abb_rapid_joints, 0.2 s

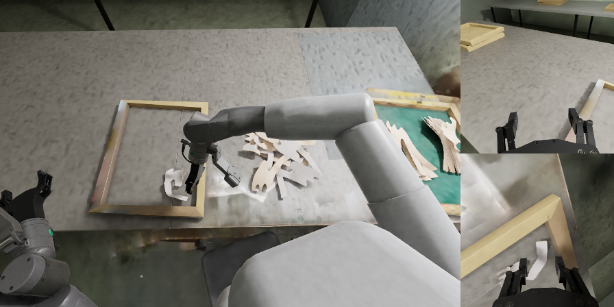R joints 97 -2 -117 -63 -47 -60 -3, 382 123 98, -23 33 -91, -71 58 39, 39. L joints 5 25 -36 -131 -41 61 16, 440 492 298, 90 36 -25, 37 -93 0, 72. Camera 131 74 791, 43 -14 -89, -31 -95 0
T_ROB_R: MoveAbsJ [97.4,-2.0,-117.0,-62.6,-47.1,-59.9,-2.7], vmax, fine, tool0;
T_ROB_R: g_MoveTo 39.4;
T_ROB_L: MoveAbsJ [4.5,24.7,-36.4,-131.3,-40.7,61.2,15.8], vmax, fine, tool0;
T_ROB_L: g_MoveTo 72.4;

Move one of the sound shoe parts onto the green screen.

T_ROB_R: MoveAbsJ [106.0,5.1,-117.4,-71.5,-40.6,-61.4,3.4], vmax, fine, tool0;
T_ROB_R: g_MoveTo 40.2;
